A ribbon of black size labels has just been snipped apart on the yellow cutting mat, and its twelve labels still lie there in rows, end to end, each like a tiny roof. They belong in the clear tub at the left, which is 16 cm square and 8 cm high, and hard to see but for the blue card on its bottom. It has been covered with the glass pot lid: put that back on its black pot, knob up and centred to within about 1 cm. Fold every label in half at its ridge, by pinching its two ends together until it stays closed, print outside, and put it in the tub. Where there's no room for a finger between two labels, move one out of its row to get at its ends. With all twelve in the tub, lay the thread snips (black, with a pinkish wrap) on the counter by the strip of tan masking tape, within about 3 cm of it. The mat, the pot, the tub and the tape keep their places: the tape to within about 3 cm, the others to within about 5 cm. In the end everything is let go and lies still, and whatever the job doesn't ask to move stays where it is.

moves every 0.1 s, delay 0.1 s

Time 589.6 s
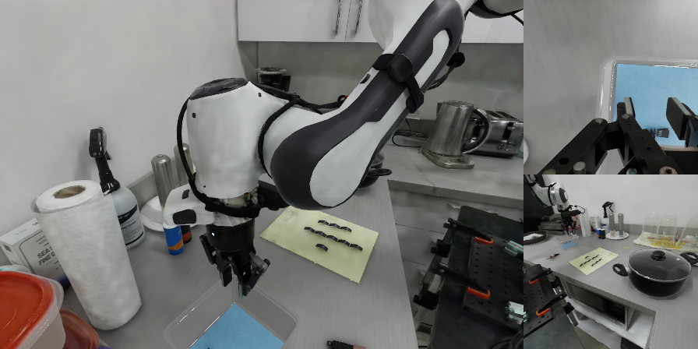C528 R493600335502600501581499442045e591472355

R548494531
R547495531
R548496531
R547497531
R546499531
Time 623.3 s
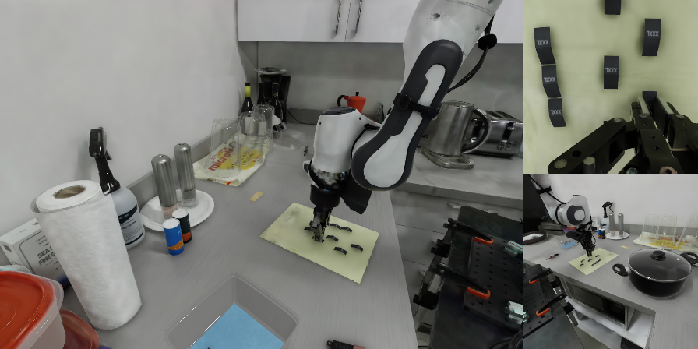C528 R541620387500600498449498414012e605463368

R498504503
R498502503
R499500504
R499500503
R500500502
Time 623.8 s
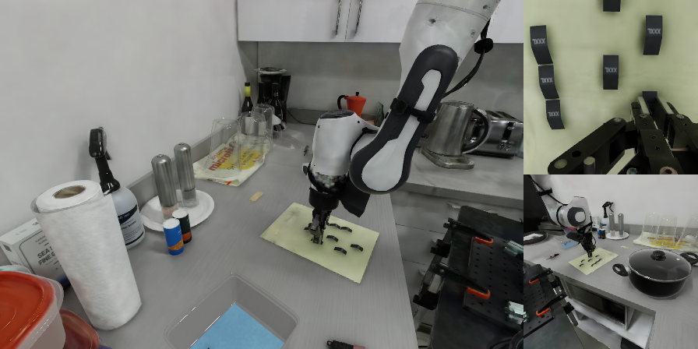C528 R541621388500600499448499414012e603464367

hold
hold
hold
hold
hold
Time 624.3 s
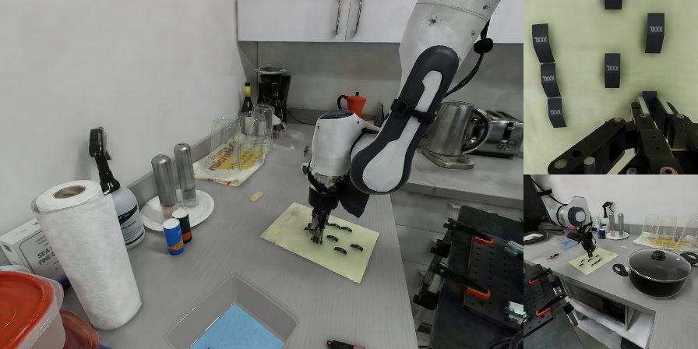C528 R541621388500600500448500414012e603464367

hold
R500499500500500500516
R500498500500500500516
R500485500500500500516
R500472500500500500508
R500462500500491500520
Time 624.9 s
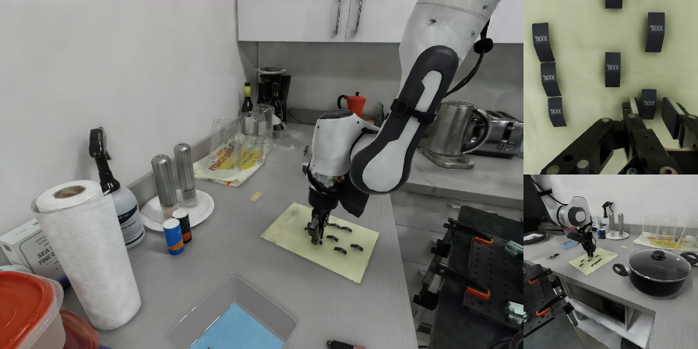C528 R540621389500600500448500414028e604463367

R502454499500483499519
R505462498499464499517
R508472498499448499508
R511484499499437499500
R512492499499432499500
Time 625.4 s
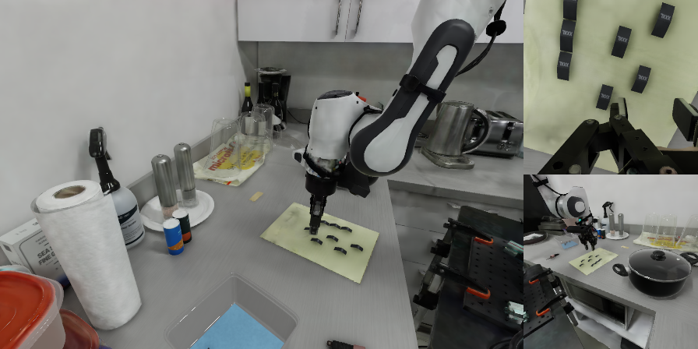C528 R538611389499600501489501401048e610459367

R511494498499430498500
R510495497499429499500
R507495497499429499500
R506496497499429499500
R506508498499449499500
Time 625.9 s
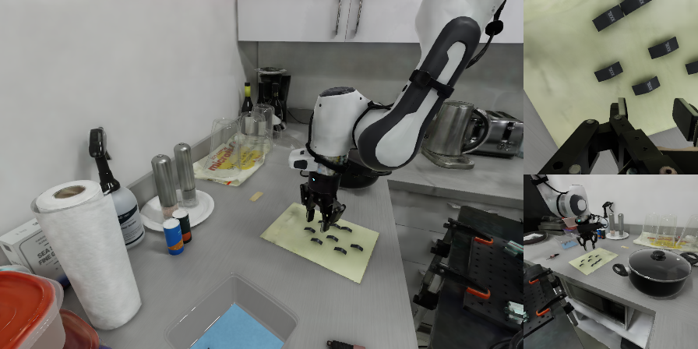C528 R539610389500600501570501428048e613459372

R505518498499469499500
R504521497498485499500
R500522497498492500500
R497520500498495501500
R495517501499496502500
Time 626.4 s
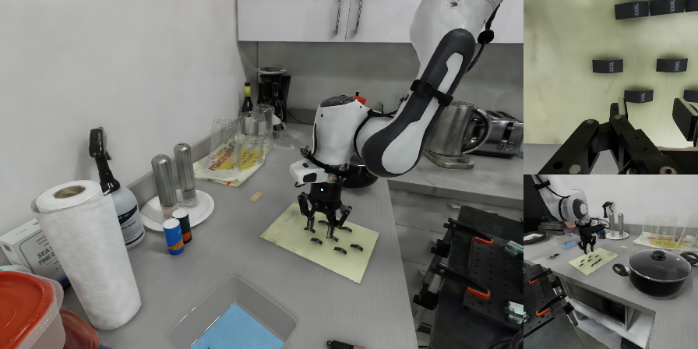C528 R542616388502600500585499447048e612462376

R495514501499497502500
R495512500500497502500
R495510500
R495510500
R495507500
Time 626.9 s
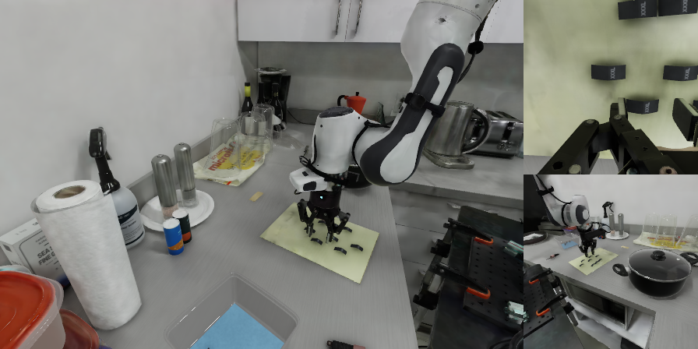C528 R542621388501600500586499449048e609465378

R495504500
R495501500
R495499500
R496499500
R498499499
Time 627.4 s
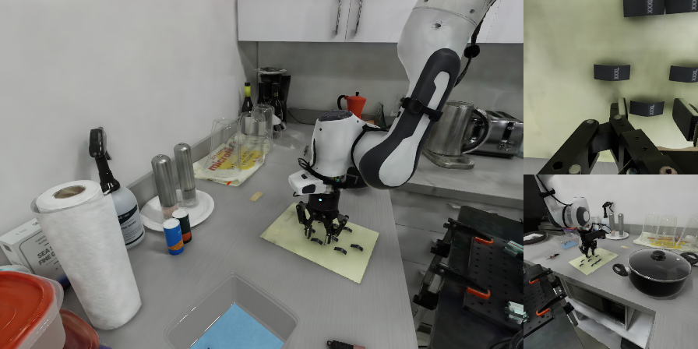C528 R540622388500600500586500449048e608466378

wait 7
R501501500
R501503500
R501503500
R500502499
R500502499
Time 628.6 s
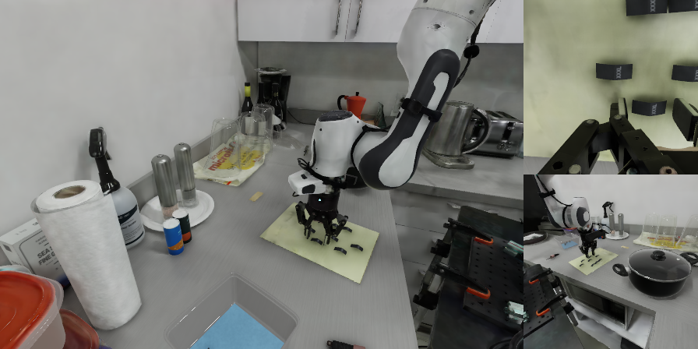C528 R541622388500600500586500449048e608467378

hold
hold
hold
R500500500500500500460
R500500500500500500460
R500500500500500500460
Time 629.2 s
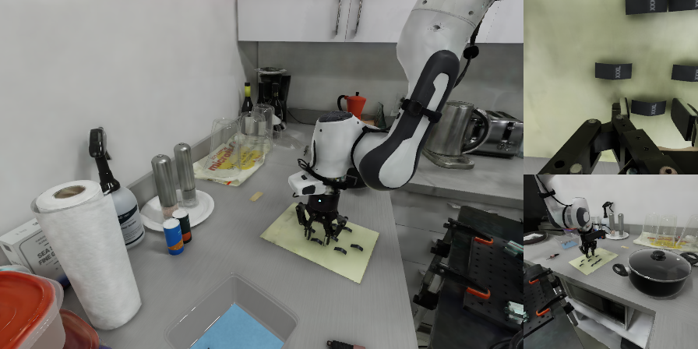C528 R541622388500600500586500449036e608467378

R500500500500500500464
R500500500500500500473
R500500500500500500482
R500500500500500500491
R500500500500500500495
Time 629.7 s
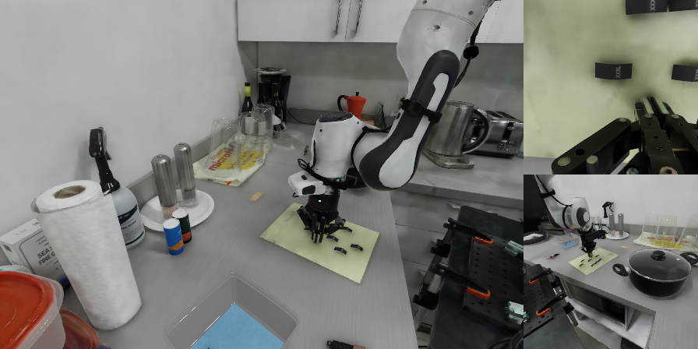C528 R541622388500600500586500449005e608466378

R500500500500500500495
R500500500500500500495
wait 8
R500489500
R500478500
R497465496
R495453491
R492452481
R490455472
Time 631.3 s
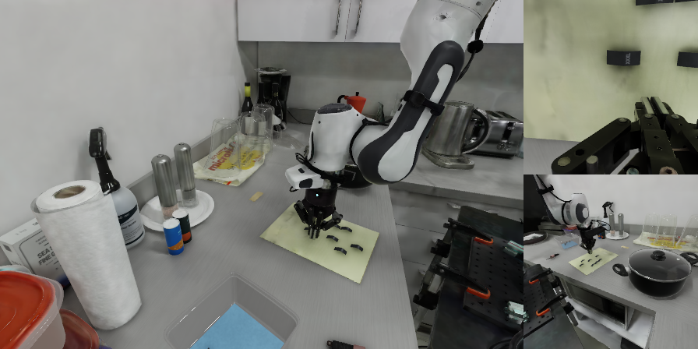C528 R536615386498600501586502449005e610464376

R488465464499500497495
R486473460499500497495
R484479459499501497495
R481482459499501497495
R478483459499501497495
